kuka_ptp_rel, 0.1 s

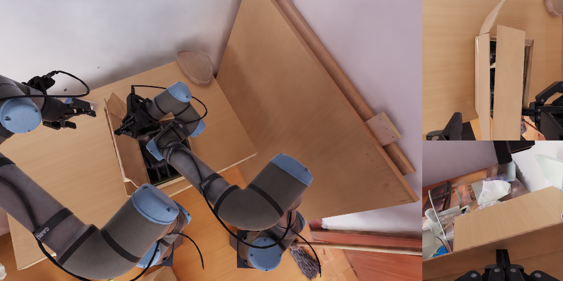R joints -43 -113 -90 -29 143 -31, 425 344 1139, -31 83 -46, 95 24 -21, 1. L joints -38 -91 -74 -116 73 31, 435 434 1220, 14 -34 -93, 36 -86 37, 88. Camera 101 -6 1986, 34 -1 -94, 3 -100 1

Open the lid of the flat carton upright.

R: PTP_REL {A1 0.07, A2 -0.06, A3 0.08, A4 0.06, A5 -0.05, A6 0.10}
R: GRIP(0.4)
